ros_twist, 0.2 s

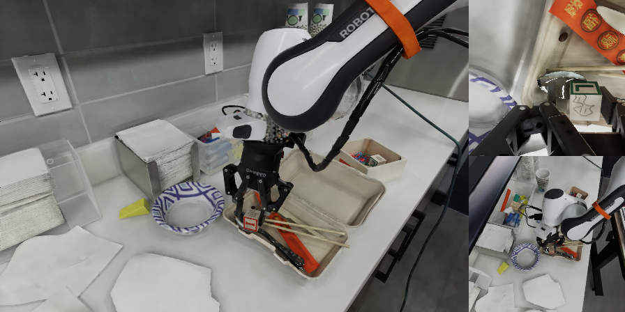R 571 150 38, 0 24 -97, -100 -9 -2, 48. Camera 393 495 431, 45 -71 -54, -84 -54 1

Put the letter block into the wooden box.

twist: {linear: {x: -0.001, y: 0.002, z: 0.001}, angular: {x: 0.00, y: 0.00, z: 0.00}}
gripper: {position: 0.047}
